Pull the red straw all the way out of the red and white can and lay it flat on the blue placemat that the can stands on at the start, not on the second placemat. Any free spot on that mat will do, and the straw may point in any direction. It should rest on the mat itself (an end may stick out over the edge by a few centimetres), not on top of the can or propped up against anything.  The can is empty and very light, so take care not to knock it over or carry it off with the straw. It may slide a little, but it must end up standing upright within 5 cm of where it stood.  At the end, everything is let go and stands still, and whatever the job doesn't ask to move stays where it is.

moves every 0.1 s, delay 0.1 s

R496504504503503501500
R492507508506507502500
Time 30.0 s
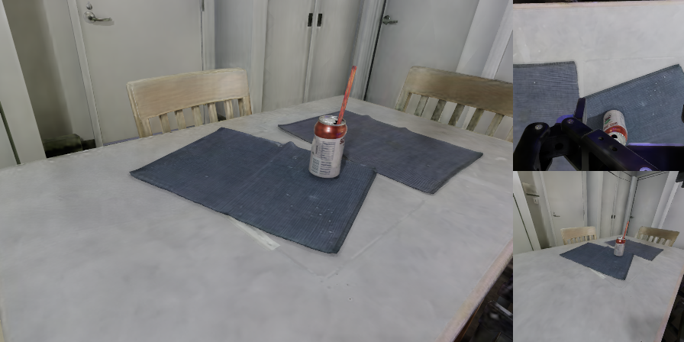C528 R573496364506600500422505437089e648411275

R486513515511512503500
R483518519514516504500
R482521524517519504500
R482523527518521504500
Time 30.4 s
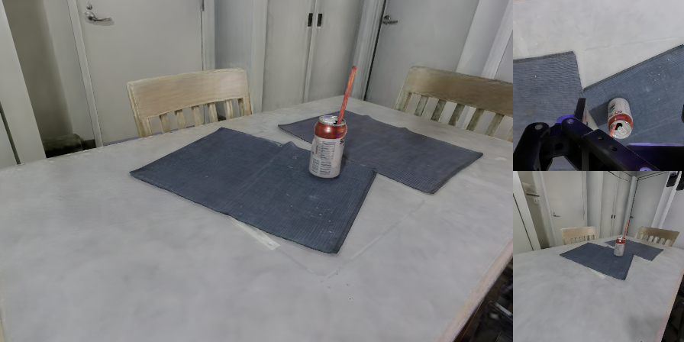C528 R568499367502600508416506447089e647410274

R481523528519522504500
R481523529520523504500
R480523529520523504500
R480523529520522505500
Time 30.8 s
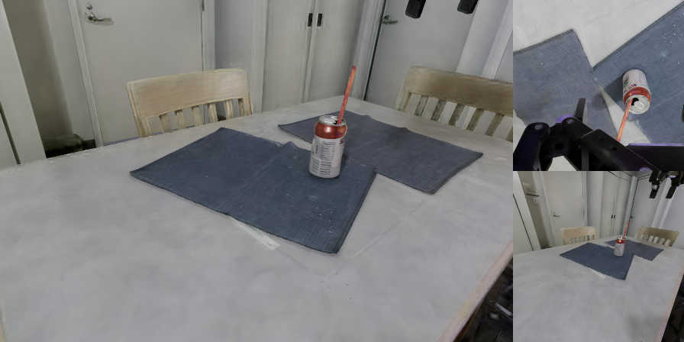C528 R562505374502597526406510468089e640409274

R480523529519522505500
R480523529519522506500
R479523529519522506500
R478523529518522506500
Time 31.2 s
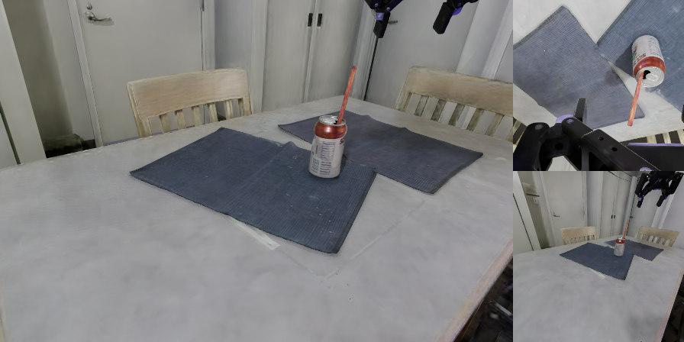C528 R556512381506590544401510491089e630408275

R477523529518521506500
R476520529517520507500
R479514524512515506500
R480512522510513506500
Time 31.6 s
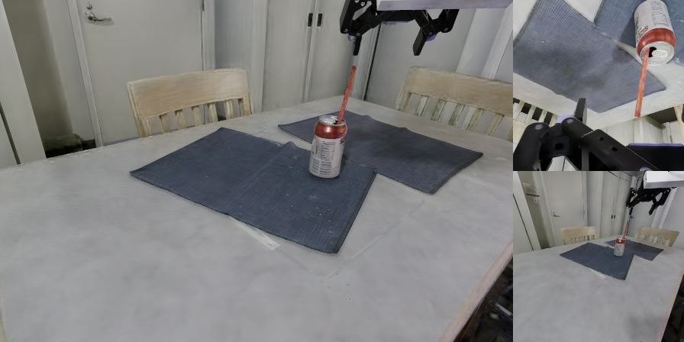C528 R552519387513580558401506514089e618408280

R482509521509511506500
R485508519509511505500
R487508517508510504500
R489505514506508503500
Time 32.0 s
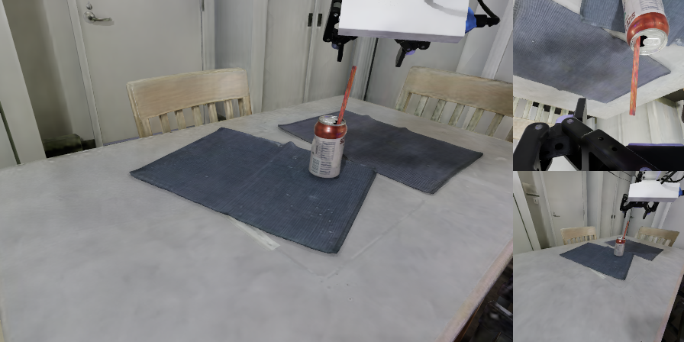C528 R548522392516575564403500525089e612408287

R491504513505507502500
R492504512504506502500
R493504512505506502500
R493505512505506502500
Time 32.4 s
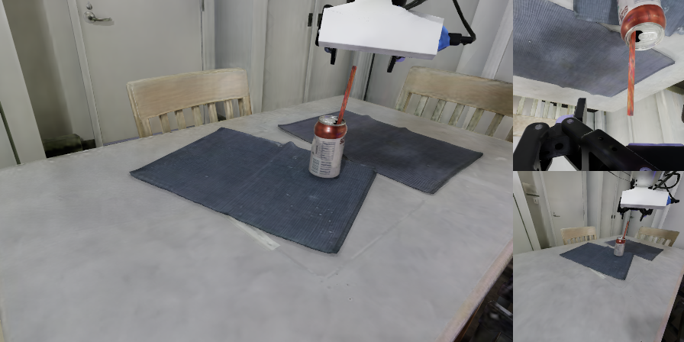C528 R546524394519572567405497531089e611407295

R494505511504506502500
R494503509502504502500
R494501507501502502500
R496499506
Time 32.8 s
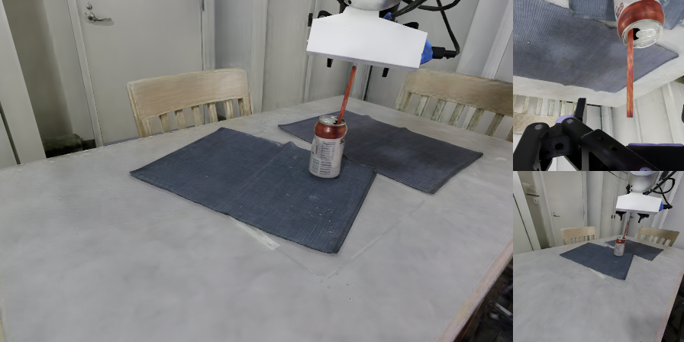C528 R545526396521570568407494535089e611407302

R497498505
R498497505
R498498504
R499499503
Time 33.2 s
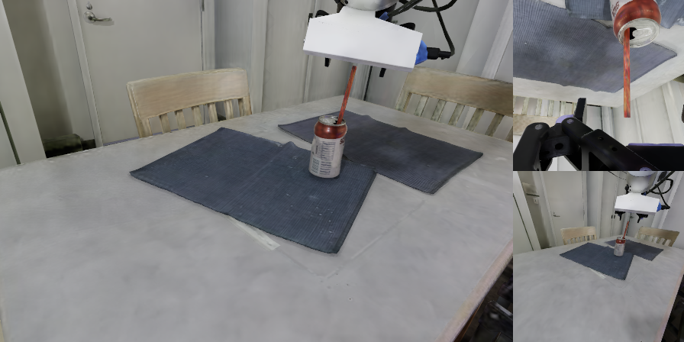C528 R545526397521569569407493536089e611407304

hold
hold
hold
hold
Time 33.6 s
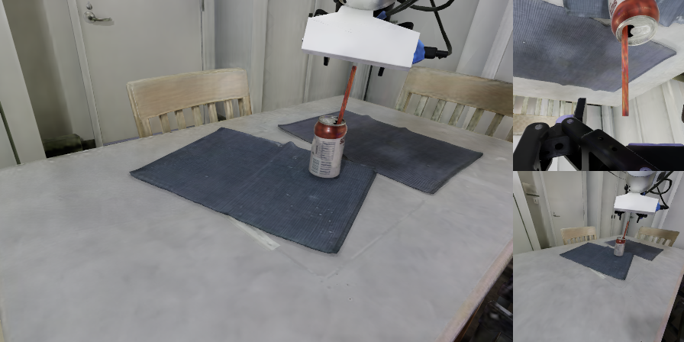C528 R544526397521569569407493536089e611407305

hold
hold
R503511509500500500482
R505520518500500500482
R505524519499501501485
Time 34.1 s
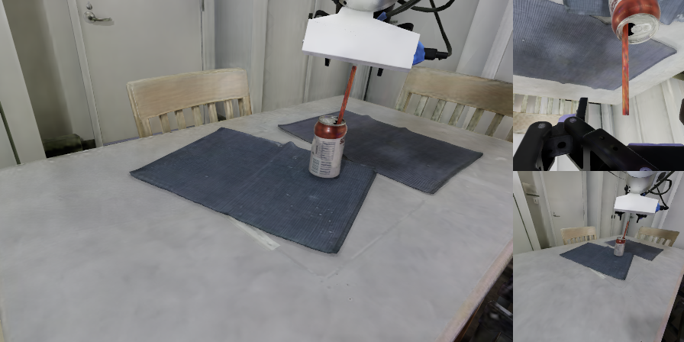C528 R545526398521568570407493535081e612408307

R504529519497501502486
R502528518496501502492
R501525516497500501494
R501521513497500501500
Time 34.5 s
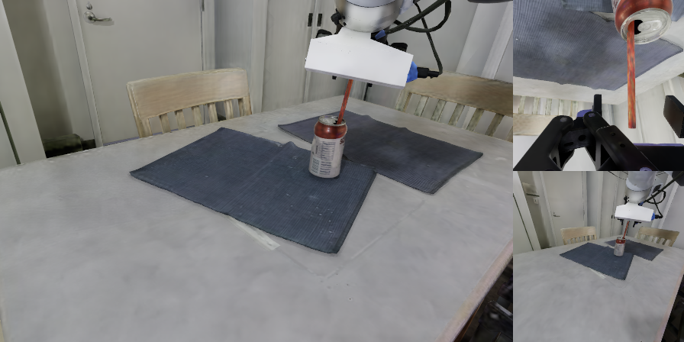C528 R547532405521568571407492536062e615410319

R500518509
R499514507
R499512505499500500491
R499511505499500500491
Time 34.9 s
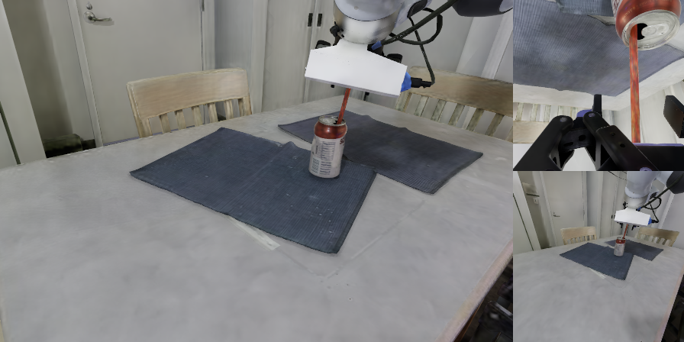C528 R548536408521569569407492536061e617412328

R500510505499500499494
R500510505
R500508503500500499460
R499507501500500500460
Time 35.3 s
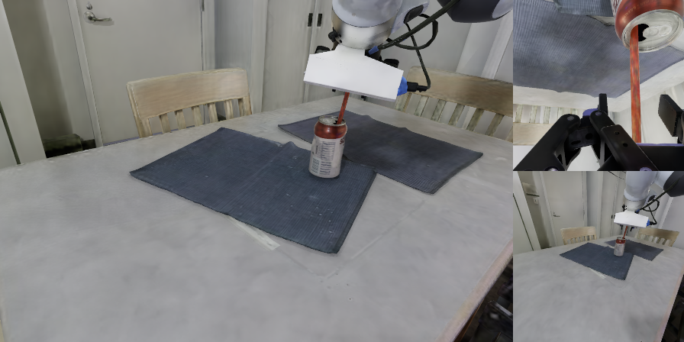C528 R548538410521569569407492536051e617414331

R499505499500500500460
R499503498499500499460
R500502498500499499470
R500502499500499499479
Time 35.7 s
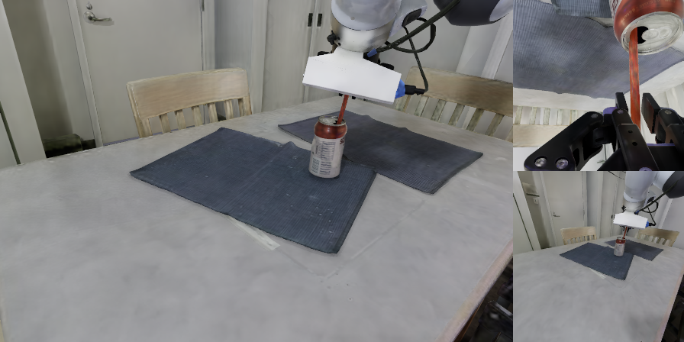C528 R548539411521569569407492536017e617414333

R500502498499499499488
R501502499499500499493
R502502498499500499493
R502502498499500500493
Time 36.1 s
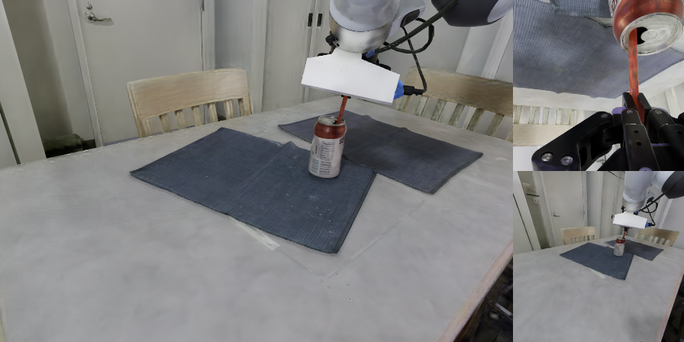C528 R548539411521569569407492536008e617415333

R502502498
R502502498
R502502498
R502502497
R502502497
R502502497
R501502497
R501502497
R501502497
R501502497
R501502497
R501502497
R502493499
R504484501
R506468504
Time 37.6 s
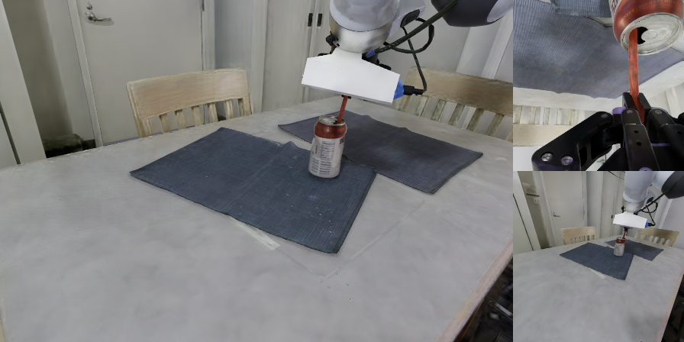C528 R548539411521569569407492537008e617414332

R509452509
R511437513503499498493
R512428514505499498493
R513425514505499497493
